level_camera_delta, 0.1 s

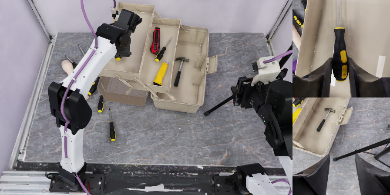R 281 655 411, -15 34 93, 99 0 16, 46. L -131 742 630, -19 75 63, 98 18 8, 24. Camera 962, -2 87 50, 100 3 0

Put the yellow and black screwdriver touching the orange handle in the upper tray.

R500500500500500500499 L503500514506500497476
